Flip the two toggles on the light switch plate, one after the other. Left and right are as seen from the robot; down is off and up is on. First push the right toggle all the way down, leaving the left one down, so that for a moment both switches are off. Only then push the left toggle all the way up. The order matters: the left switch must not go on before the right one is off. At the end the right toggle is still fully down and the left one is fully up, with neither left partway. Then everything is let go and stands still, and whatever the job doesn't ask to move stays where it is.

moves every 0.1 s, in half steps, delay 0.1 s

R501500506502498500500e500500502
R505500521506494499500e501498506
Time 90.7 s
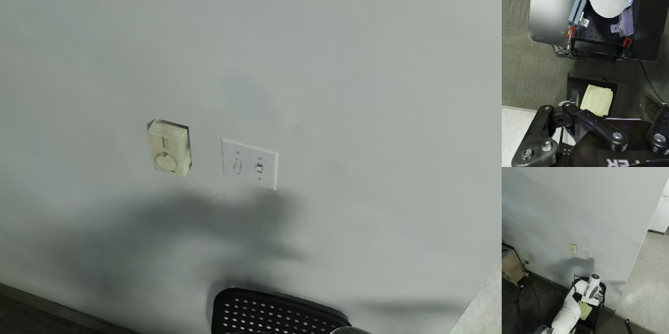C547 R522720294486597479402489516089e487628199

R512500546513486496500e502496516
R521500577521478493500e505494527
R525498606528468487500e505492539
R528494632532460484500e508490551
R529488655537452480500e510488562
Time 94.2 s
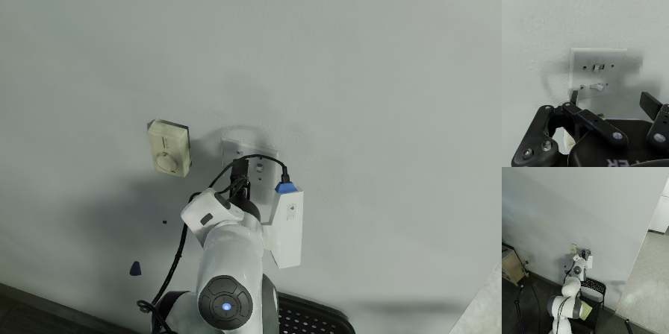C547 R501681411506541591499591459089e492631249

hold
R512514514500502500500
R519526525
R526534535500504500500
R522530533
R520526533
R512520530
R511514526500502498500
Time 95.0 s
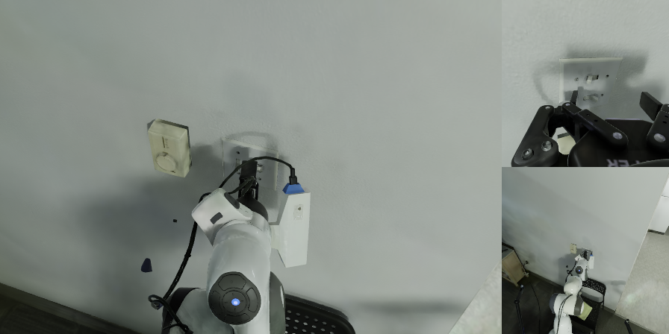C547 R505686415507542591498591458089e493634254

R513512522
R514510520
R508508515
R506506515502502498500
R508506517
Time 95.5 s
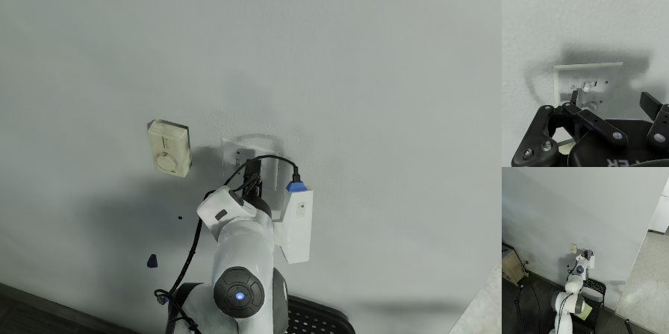C547 R507689419508542591498591458089e493636258

R508506517
R504504513
R503502508
R501500506
hold
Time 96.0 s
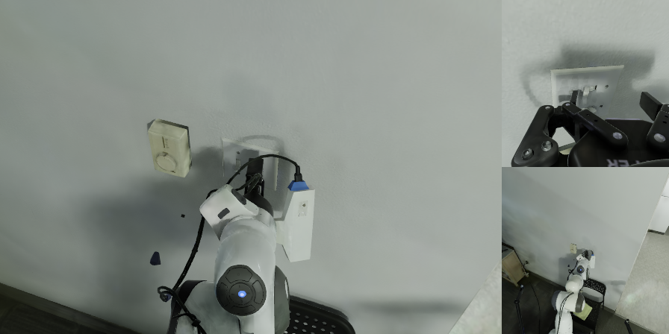C547 R508690421508541591498591459089e494637260

R503508506
R505516511
R503524510
R501526508
R501526506
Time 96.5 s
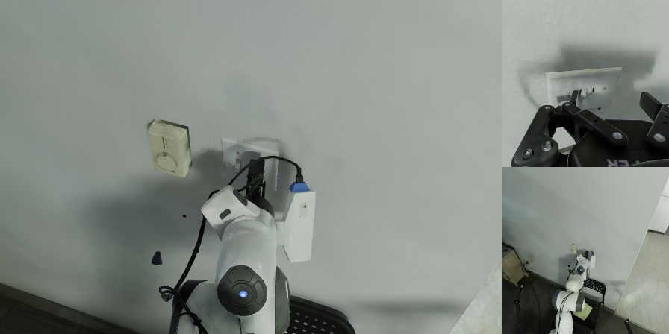C547 R508692421508541591497591459089e494637262

R500526504
R500530502
R500532500
R500532498
R499532494
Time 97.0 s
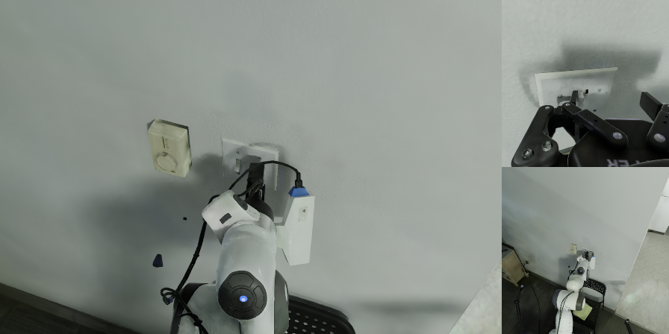C547 R508694422508540591497592460089e494639264

R498528486
R495524475
R484518464
R472516452496496498500
R457524456494494497500
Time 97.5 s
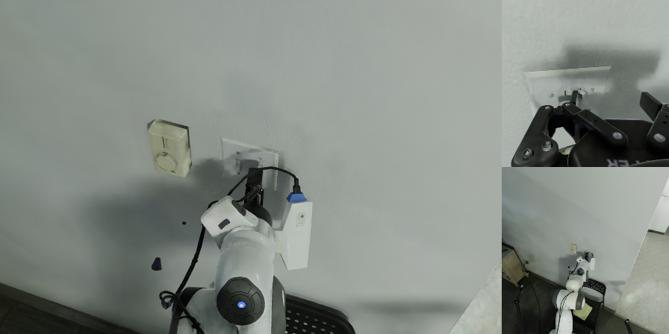C547 R506698421508539592497592461090e493639264

R450530462494492497500
R449534476495492495500
R453534486497492496500
R465528494499494496500
R479524505
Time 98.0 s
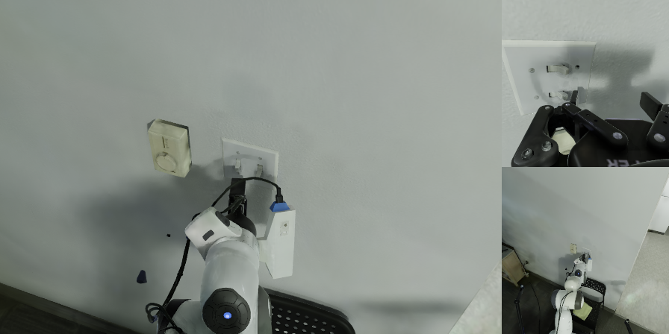C547 R499702419504541591498591459090e491639264

R490520513
R494514517
R496508520
R498502520
R500498520
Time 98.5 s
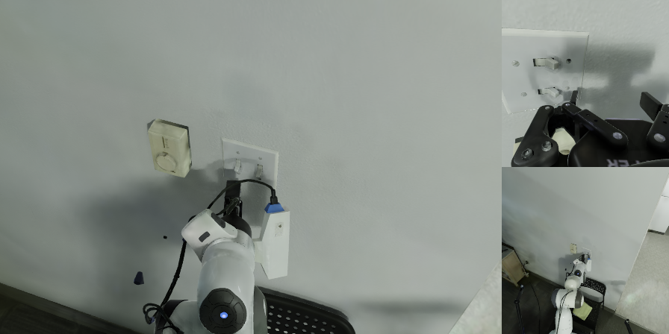C547 R497705421503541591499591459090e490641267

R503496521
R503496521
R504500515
R505502511
R503504506
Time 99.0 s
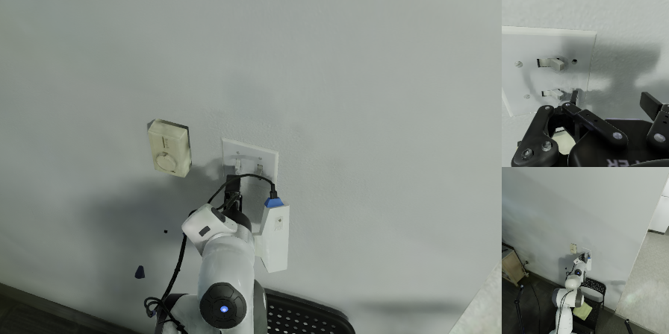C547 R497704424503540592499592460090e490642269

R504504502
R504504500495500495500
R504504500494500497500
R502504500
hold
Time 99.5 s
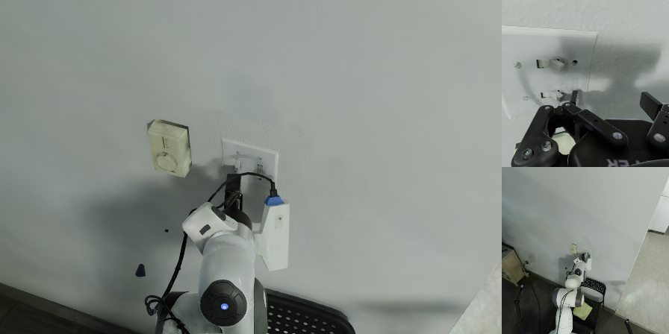C547 R497705425503540591500591460090e491643269

hold
hold
hold
hold
hold
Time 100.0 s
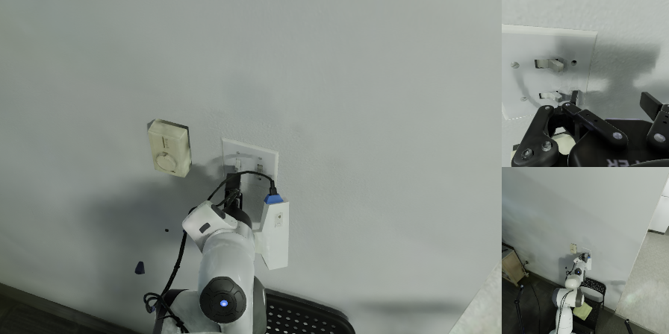C547 R497705425503542591500591458090e491643269

R502490498
R502482498
R500474498
R499470496
R499470496
R497462496
R497454494
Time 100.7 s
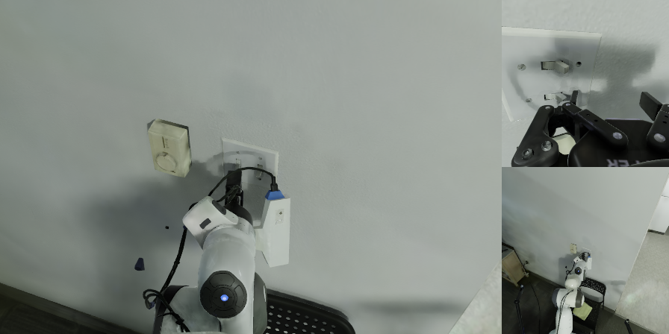C547 R497704425504544590500590456089e491641268

R497446492
R496444487506500499500
R494452481
R490464469
R485470458500498498500
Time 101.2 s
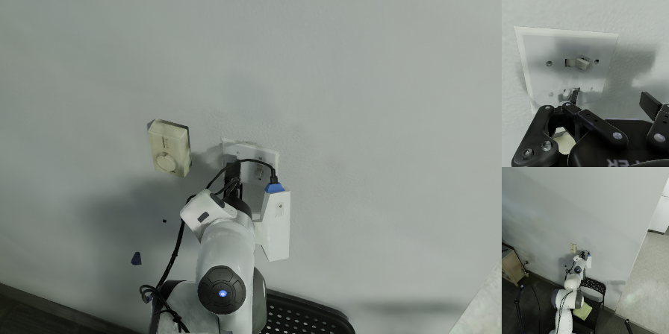C547 R497697424504542591500591458089e491639265

R487474460
R483468441
R477468425498498500500
R480478433
R489488446
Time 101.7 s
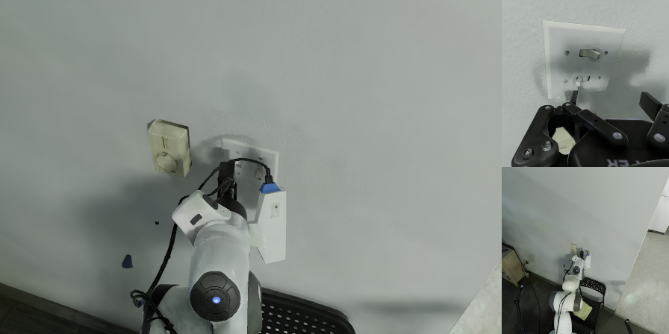C547 R493689418502541591501591459089e490636259

R497500461
R501506474
R502508482
R502508484
R499504488
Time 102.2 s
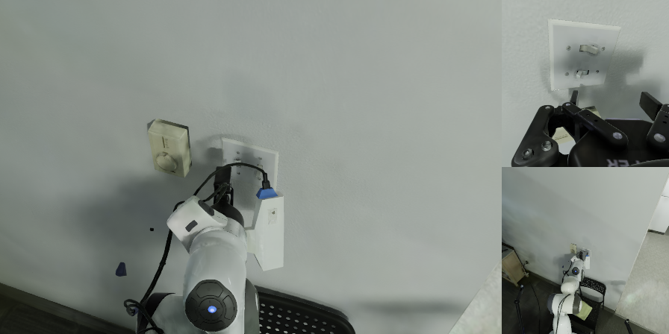C547 R493689414502542591501591458089e489634254

R497500490
R497496496
R498496498
hold
hold
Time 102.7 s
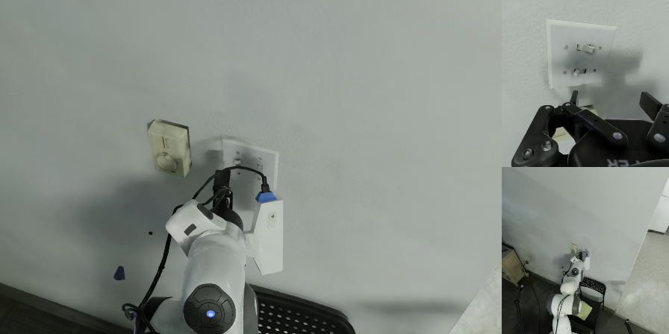C547 R493689412503542591501591458089e489633253

hold
hold
hold
hold
hold
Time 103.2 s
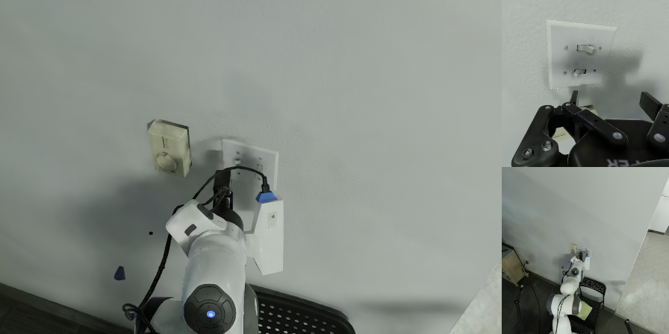C547 R493689412503542591501591458089e489633253

hold
hold
hold
hold
hold
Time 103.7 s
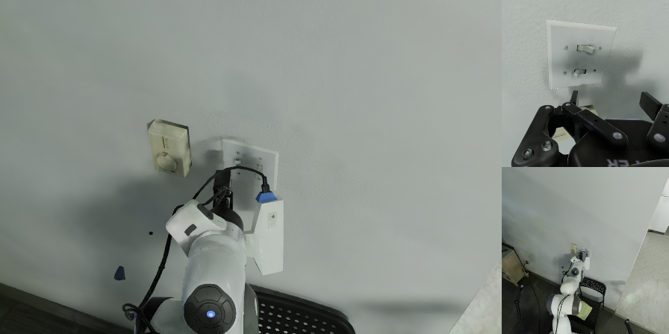C547 R493689412503542591501591458089e489633253

hold
hold
hold
hold
hold
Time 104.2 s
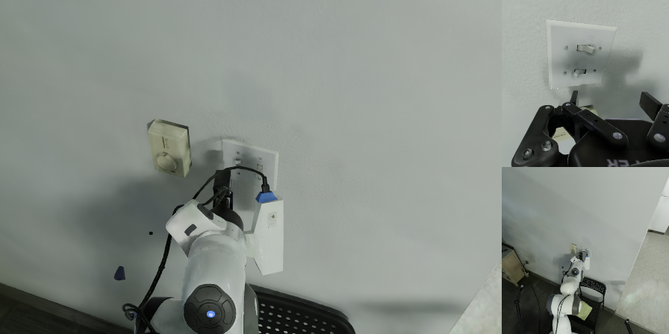C547 R493689412503542591501591458089e489633253

done
